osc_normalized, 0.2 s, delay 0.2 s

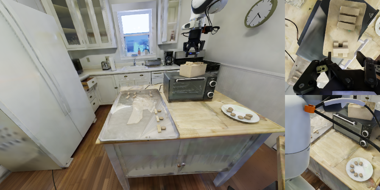R 628 -242 350, 0 -1 -100, -99 12 -1, 66. Camera 298 483 428, 71 -53 -47, -63 -78 -7

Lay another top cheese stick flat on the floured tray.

[0.003, 0.002, -0.001, 0.000, 0.000, 0.000, -0.51]
